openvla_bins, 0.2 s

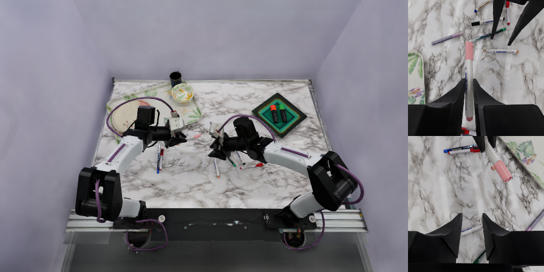R 30 60 938, -88 10 47, 16 -86 48, 34. L -81 9 932, 88 1 48, 24 87 -44, 13. Camera 966, 1 -50 -87

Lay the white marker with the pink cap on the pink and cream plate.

119 123 131 129 137 144 105 112 119 133 129 119 112 0
